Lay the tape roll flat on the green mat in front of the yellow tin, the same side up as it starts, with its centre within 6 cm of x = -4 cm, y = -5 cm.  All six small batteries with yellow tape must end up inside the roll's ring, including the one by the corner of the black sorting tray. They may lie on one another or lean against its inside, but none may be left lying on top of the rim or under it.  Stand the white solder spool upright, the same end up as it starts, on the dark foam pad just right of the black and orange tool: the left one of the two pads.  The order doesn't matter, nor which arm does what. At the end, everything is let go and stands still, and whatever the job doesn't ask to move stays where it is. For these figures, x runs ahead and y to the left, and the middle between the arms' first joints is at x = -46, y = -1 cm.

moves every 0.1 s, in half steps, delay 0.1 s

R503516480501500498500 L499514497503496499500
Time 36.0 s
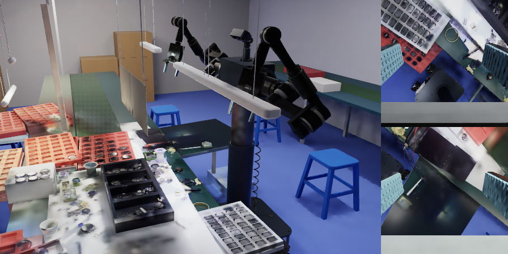C520 R468617817473596491417482552087 L553617582471595490415479548086

R509532458499498496500 L499528496503494499500
R514556433501496492500 L501550492506488496500
R517572411500496489500 L500566487510482495500
R518580402500496489500 L499578485511480493500
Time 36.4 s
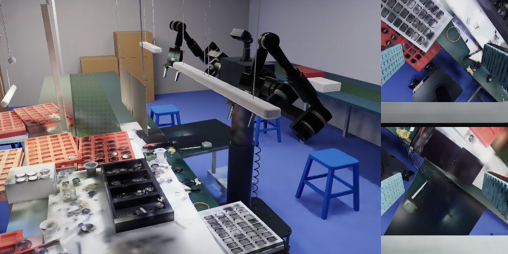C520 R469626806477597490417485553086 L552624581473596492412479542085

R516582402500496489500 L499586485511480493500
R516582402501496490500 L496588488511478493496
R516582402501496492500 L495588490511478493500
R516582402498496493500 L493586491511478493493
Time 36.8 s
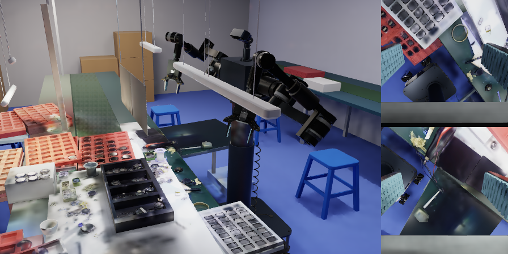C520 R472643786483598490416491553086 L551642578479598496406480526084

R516582402498496493500 L491586495509478493495
R514584403498496493500 L487586500509478493491
R510584402498498495500 L483586500509478493493
R509580399 L479584505509478493485
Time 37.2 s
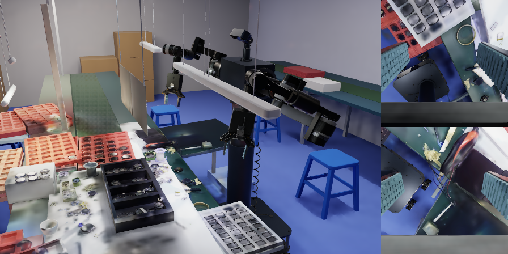C520 R473660765487598488415496553086 L548660577483599501402483509074

R507576396497498497500 L476584508507478492491
R503566391 L473582511507480492484
R498558387497496497500 L469580514507482492491
R494548381 L469580516506482494485
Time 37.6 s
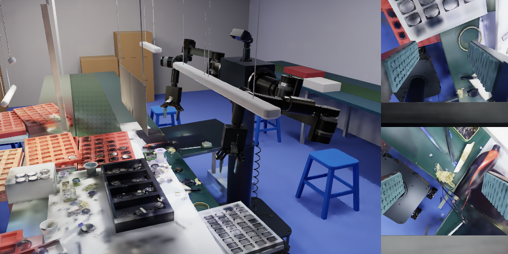C520 R472674746489598486416498554086 L543675579488599504401488493058

R491540378498498499500 L469578516505482493492
R490530375 L466578518505484493488
R488524374497498501500 L464578519506486494494
R484518373 L463576521506488494491
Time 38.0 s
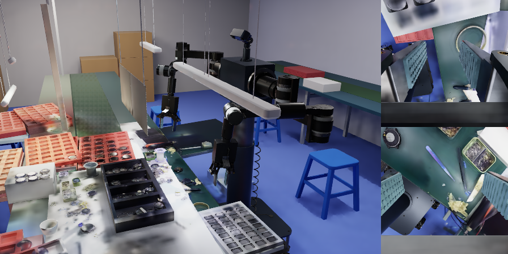C520 R468683718489598484416499554086 L535694582492599507403494478038

R484516373498500499500 L462574523504488495495
R486514374497500501500 L465570521504490495493
R485514376 L467564520504492495500
R491512401 L475548517503494497500
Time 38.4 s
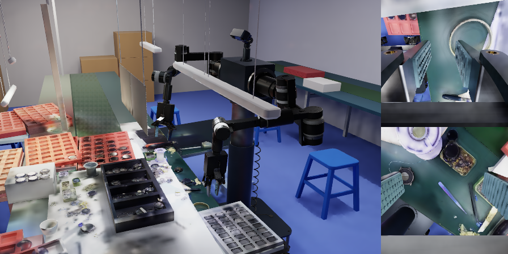C520 R462686696488598482416499555086 L528707585494599510405498470030

R499508425498498499500 L483532511503496499500
R503502461 L492516506
R507498486 L499504502
R508498496
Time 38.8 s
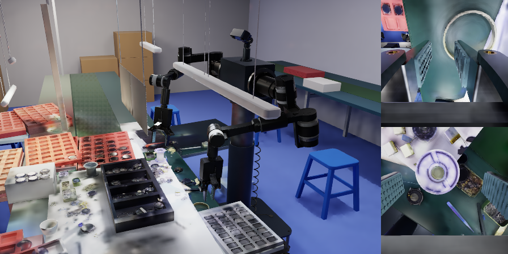C520 R460688680487597481416499554086 L524715588495599512406500467028

R507498498
R505498498
R505498498
R505500498
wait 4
R501520492 L500526500
R503542480 L501554498
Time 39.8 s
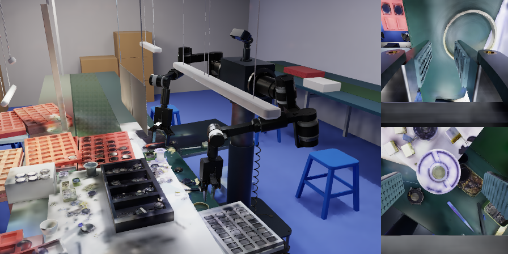C520 R460689680487597481416500554086 L524716588495599512406500466028

R502550482 L501552498
R500550487 L500542500
R500530494500500500484 L498522499500500500485
R501508496500500500484 L500506500500500500485
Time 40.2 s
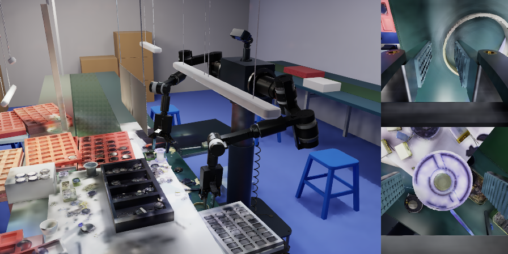C520 R461698677488597481416500554084 L524725587495599512406500466025

R500500500500500500488 L500500500500500500490
hold
R500500500500500500505
hold
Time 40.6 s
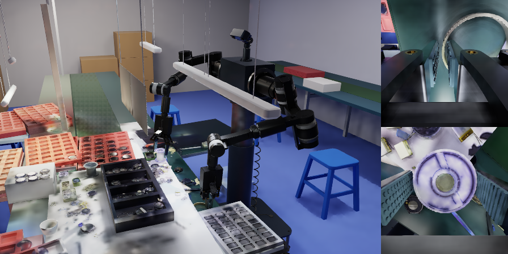C520 R461699677488597481416500554068 L524725587495599512406500466010

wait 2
R500500500500500500494 L500500500500500500496
R498500499500500500494
R500500500500500500488 L500500500500500500490
R502500501500500500493 L500500500500500500495
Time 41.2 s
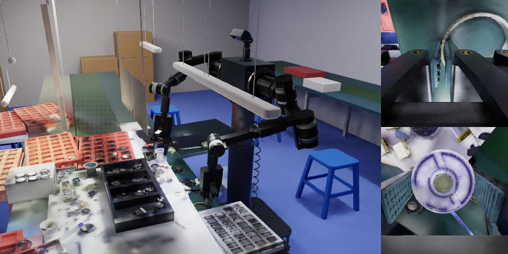C520 R460699677488597482416499554063 L524725587495599512406500466005

R500500500500500500494
R500500500500500500494
R501500498500500500504
hold
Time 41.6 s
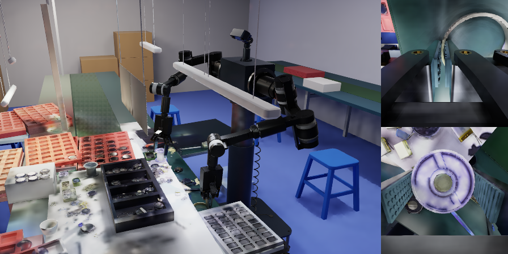C520 R461699677488598482416500554063 L524725587495599512406500466004

hold
R499478504 L502480511
R500456506 L503458520500496500496
R488460547 L501450562500490500496
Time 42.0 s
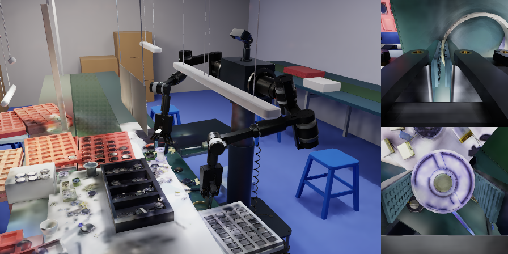C520 R461696677488597481415500553063 L524723589495599511406499466004

R480474586 L496452599500484500496
R470490614 L484466615500482500496
R471500617 L473478616498480499496
R472504620 L466490619498480499496
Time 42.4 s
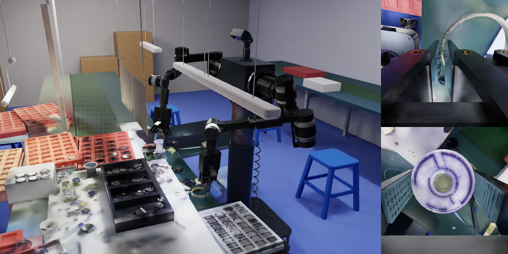C520 R458691694488597481415500553063 L522714609494599511412500452004

R472504620 L461498620500480500496
R472504620 L459500621500478500496
R472504620 L459498619499478502496
R472504620 L459498621499480502496
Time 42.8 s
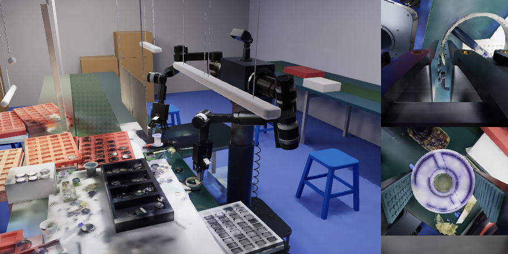C520 R453692719488598482415499553063 L514713634493599509423500436004

R475506618 L459500621500478500496
R475506618 L459500621500478500496
R474504620 L459500621500478500496
R474504620 L461500622500478500496
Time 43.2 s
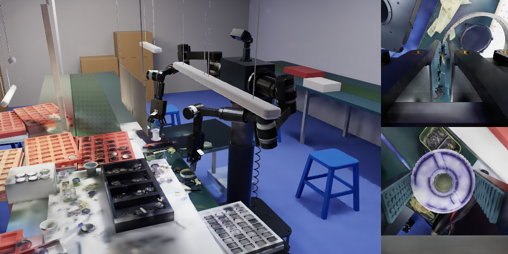C520 R448693744488598482415499553063 L505713659491599508437500423004

R475504618 L461498622500478500496
R475514616 L461498622500478500496
R475522616 L461498622499478502496
R481546606 L462504623499478502496
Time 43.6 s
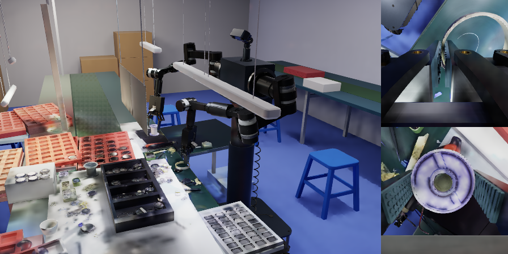C520 R443695769488597482415499553063 L496713684490599506452500412004

R485568596 L462508623500478500496
R488580576 L470534602500486500496
R491582561 L477560581500494500496
R497558533 L491552548
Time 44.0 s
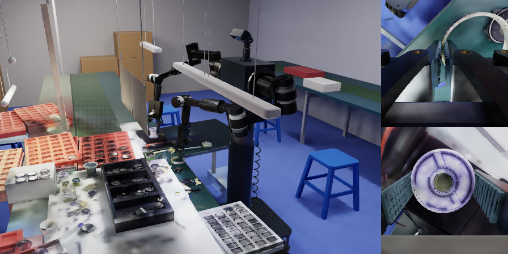C520 R440709786487597481415499553063 L488718705489599504465500406004

R501534515 L499534521
R499516504500500500518 L500516506500500500515
R497506501500500500518 L499504502500500500515
R498500499500500500515 L500500500500500500514
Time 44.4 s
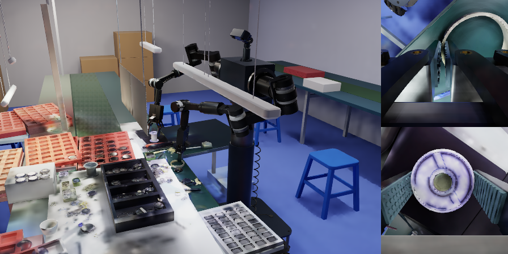C520 R440716790488598482416500554064 L487725709489599504465500406005

R500500500500500500505
hold
hold
R501476503 L500476500
R504454506 L498452499
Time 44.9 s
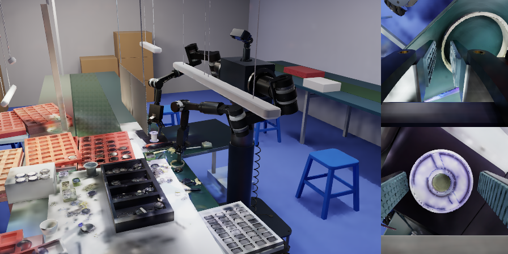C520 R440715790488598482416500554079 L487724709489599504465500406017

R517426500500500500506 L492430474500500500512
R530406494500500500506 L487416447499500497512
R529422491500500500505 L480420420499498497527
R524444492 L476428406499498496520
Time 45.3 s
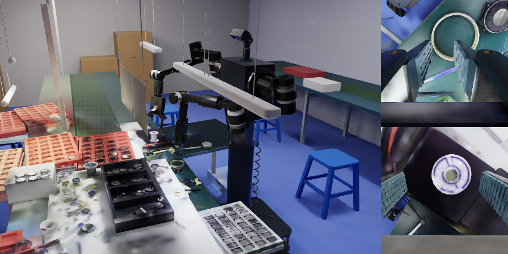C520 R444699789488598482415500553082 L485709703490599504465500406030

R514472497 L472438394498500495528
R503492499 L470444394498500495518
L466452392498498495523
L463458391498498493514
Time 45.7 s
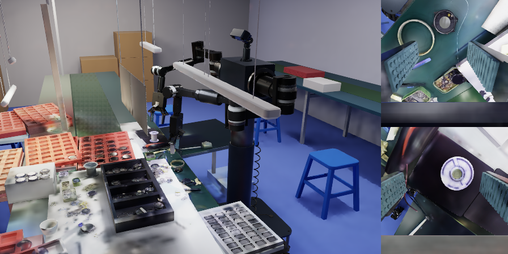C520 R447694788488597481415500553082 L481698684493600503464500407058

L461464390496498492517
L461468390496498492511
L468478416498498495511
L479484441499498497507
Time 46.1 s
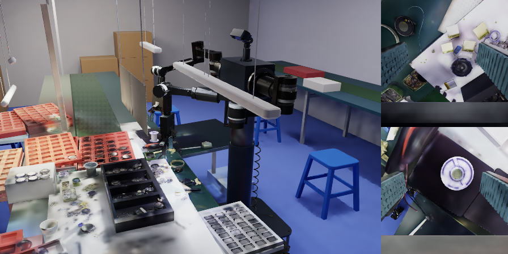C520 R447694788488597481415500553082 L472689658499600500465499406078

L491492471
L497498490
hold
hold
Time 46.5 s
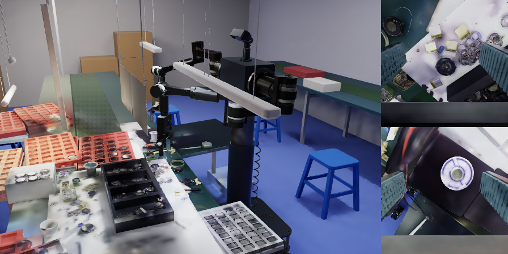C520 R447694788488597481415500553082 L470688653499600499465499406082

L518504502500490500491
L537508503500480500491
L557522501500468500470
L571534504500460500478
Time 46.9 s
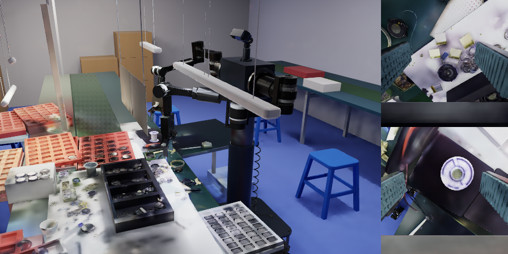C520 R447694788488597481415500553082 L475689654500600500476500403068

L531536503500478500485
L485534501
L482518502
L497506503
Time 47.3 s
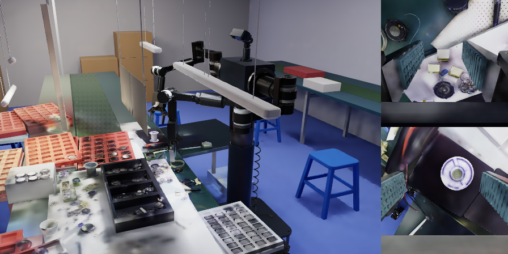C520 R447694788488597481415500553082 L480696654500600500490500400047

hold
hold
L494516500500500500490
L489534500500500500490
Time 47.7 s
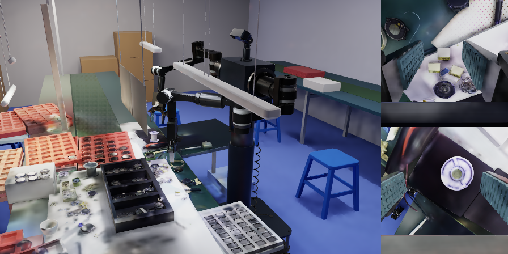C520 R447694788488597481415500553082 L479697655500600500490500400046

L489542502500500500486
L489540502
L493522502
L500506500
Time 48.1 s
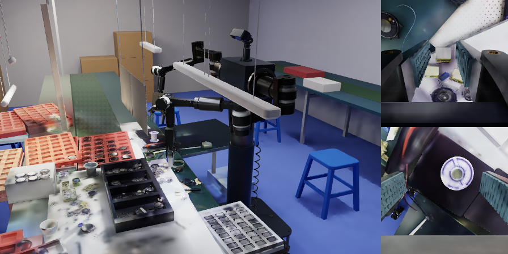C520 R447694788488597481415500553082 L477704655500600500490500400031

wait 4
L498502499
L496504499
L496504499
L499504497
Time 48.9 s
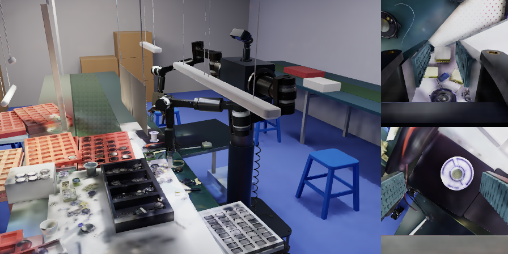C520 R447694788488597481415500553082 L477705654500600500490500400031

hold
L500504500
L500504500
L500504500
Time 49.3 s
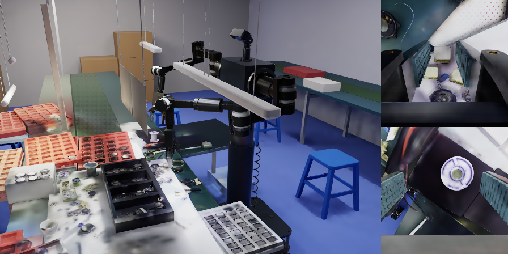C520 R447694788488597481415500553082 L477706654500600500490500400031

L500506500
L500504500
L500504500
L500504500
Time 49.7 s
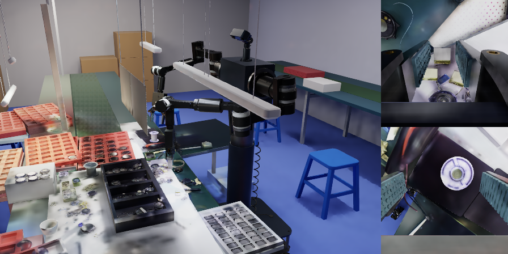C520 R447694788488597481415500553082 L477706654500600500490500400031

L500504500
L500504500
L500506500
L500504500
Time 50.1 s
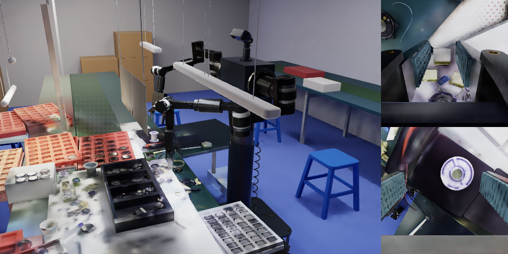C520 R447694788488597481415500553082 L477707654500600500490500400031

hold
hold
L500498500
L500496500
L501496498
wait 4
L502500501500500500494
L502500501500500500494
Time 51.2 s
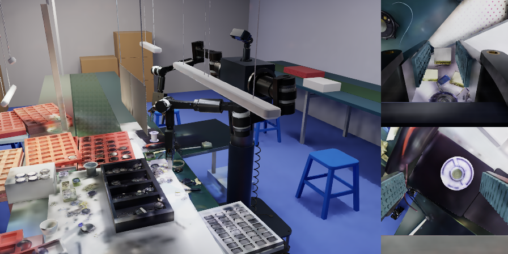C520 R447694788488597481415500553082 L477707655500600500490500401030

L500500500500500500491
hold
hold
hold
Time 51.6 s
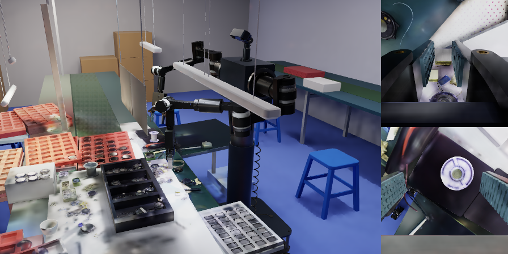C520 R447694788488597481415500553082 L477707655500600500490500401021

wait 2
L500500500500500500495
L500500500500500500495
hold
L500500500500500500506
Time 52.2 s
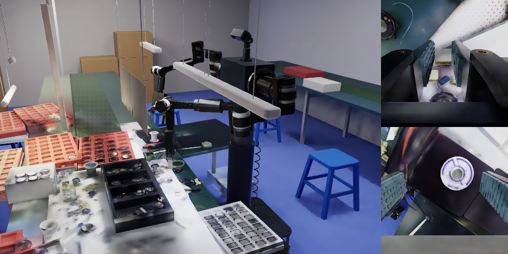C520 R447694788488597481415500553082 L477707655500600500490500401020

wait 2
L502480507
L502460513
L506474560501502503500
L510496601502502505500
L513506624502504505500
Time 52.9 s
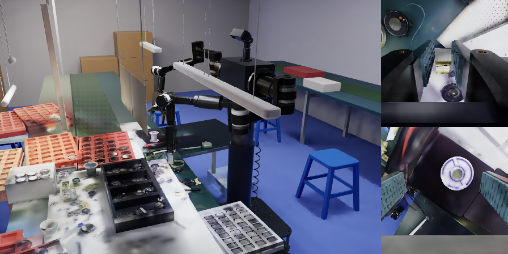C520 R447694788488597481415500553082 L477702662498600500490500400020

L513508624502504505500
L514516620503506503500
L513522617503504503500
L510550591
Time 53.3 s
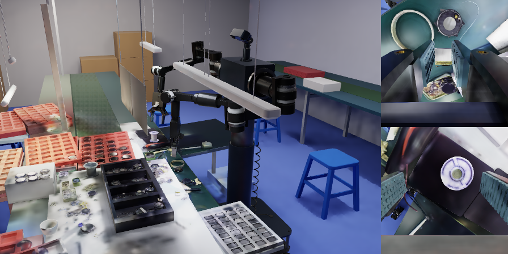C520 R447694788488597481415500553082 L480705688495600502488502401020

L508574567501502503500
L507580541
L506578525
L502554511
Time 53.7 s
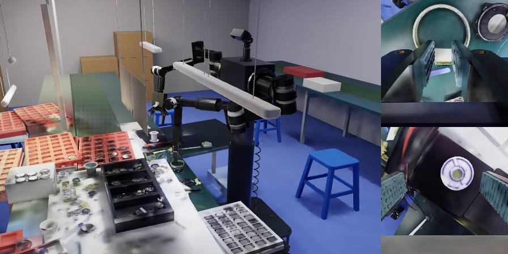C520 R447694788488597481415500553082 L481719700494600503487502401020

L502530507
L499512502500500500514
L500504500500502500508
L500500500500502500506
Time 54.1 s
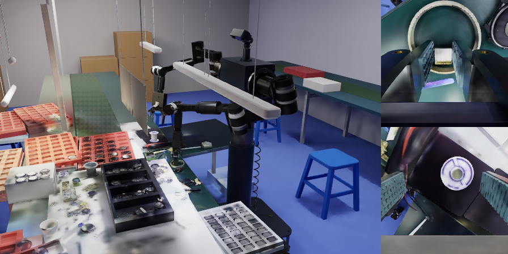C520 R447694788488597481415500553082 L481725701494600503487502401023

hold
hold
hold
L501476498
L501452498
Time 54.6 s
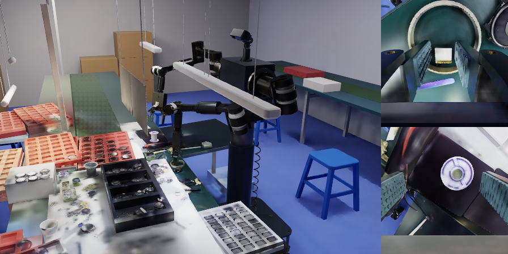C520 R447694788488597481415500553082 L481724701494600503486502401029

L498430470500492500500
L500418441501484498500
L498434406499478497500
L497452389499474496500
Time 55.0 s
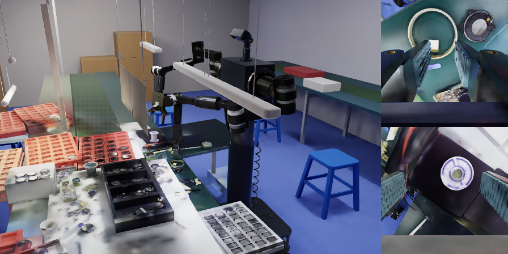C520 R447694788488597481415500553082 L482712695494600503492503400029

L496460380499472496505
L498462380499472496505
L498462380499472497507
L498460380497470497505
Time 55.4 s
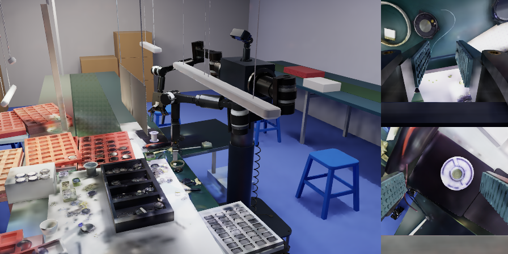C520 R447694788488597481415500553082 L481702669497600502514502401032

L498464382498472495505
L494468385499472496500
L478498431501482498500
L464526476500494500500
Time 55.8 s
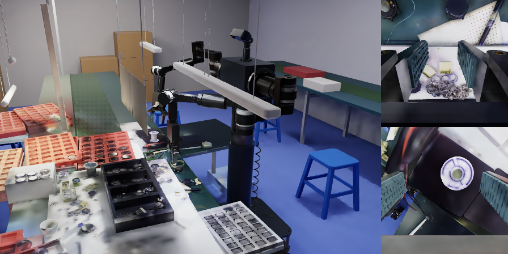C520 R447694788488597481415500553082 L480695645500600500534500406036

L478522501
L496506501
hold
hold
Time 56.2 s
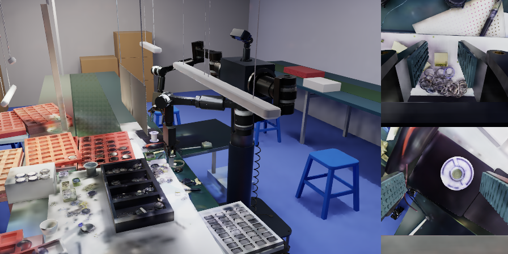C520 R447694788488597481415500553082 L476698644500600500535500406036

L491520501500498500495
L483538500500498500495
L489540500500500500495
L496536501
L497522501
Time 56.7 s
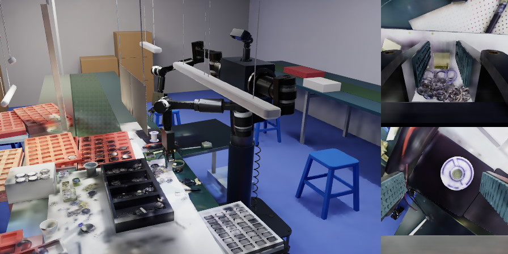C520 R447694788488597481415500553082 L474705644500600500536500407031

L497506501
L500500500500500500494
L502500501500500500494
L499500502500500500491
